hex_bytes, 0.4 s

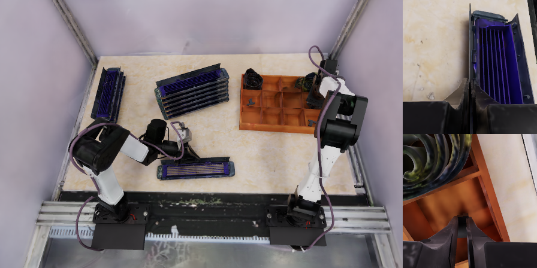R 418 927 627, 24 89 40, 89 -3 -46, 11. L -67 928 396, 95 30 -5, 3 -28 -96, 4. Camera 956, -5 88 48, 100 6 0

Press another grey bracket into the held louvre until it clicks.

7D67E871380B7C17DFF258718177E580D7F17FBFFF
